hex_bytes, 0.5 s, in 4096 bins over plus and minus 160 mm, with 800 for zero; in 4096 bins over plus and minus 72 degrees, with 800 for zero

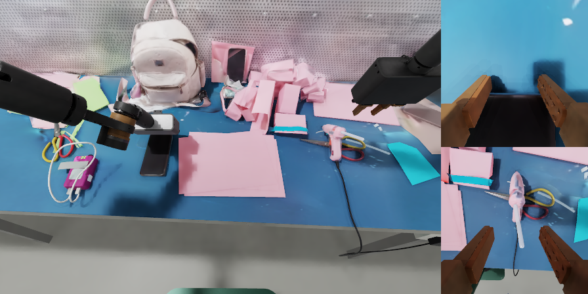R 360 379 370, 0 98 20, 100 0 1, 38. L -202 567 460, 0 87 49, 100 0 0, 39. Base. Head 0 57. Camera 587, 0 82 57, 100 0 0

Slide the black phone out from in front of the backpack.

80D94F8C085A7F95FE7EA4217DD5D57F880782771C8008007FE800800
